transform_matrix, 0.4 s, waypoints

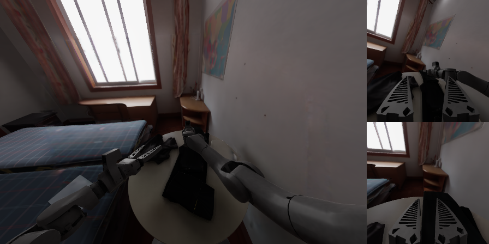R 809 -11 103, 89 -4 -46, -1 -100 8, 51. L 439 204 261, 87 -46 -14, -39 -84 37, 119. Base. Camera 49 25 668, 84 1 -54, 0 -100 -2
right matrix: 0.457 -0.008 0.889 0.809 0.065 -0.997 -0.043 -0.011 0.887 0.078 -0.455 0.103; gripper: 0.051
left matrix: 0.292 -0.388 0.874 0.439 0.272 -0.843 -0.464 0.204 0.917 0.373 -0.141 0.261; gripper: 0.119
base: 0.000 0.000 0.000

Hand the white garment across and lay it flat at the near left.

right matrix: 0.451 -0.001 0.892 0.791 0.045 -0.999 -0.024 -0.004 0.891 0.051 -0.451 0.099; gripper: 0.052
left matrix: 0.291 -0.387 0.875 0.439 0.272 -0.844 -0.463 0.204 0.917 0.372 -0.141 0.261
